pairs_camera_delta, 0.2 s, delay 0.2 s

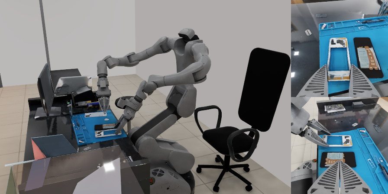R -276 102 1793, 10 95 -28, -99 6 -15, 0. L -186 210 1688, -57 80 19, -17 -34 92, 70. Base. Camera 802, 0 -94 -34

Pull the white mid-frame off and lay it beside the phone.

R: position x=-1 y=-1 z=-1 rotation rx=-0.2 ry=-0.1 rz=+0.1 | L: position x=+1 y=+3 z=+1 grip=-10 | base forward=+0 left=+0 turn_left=+0.0
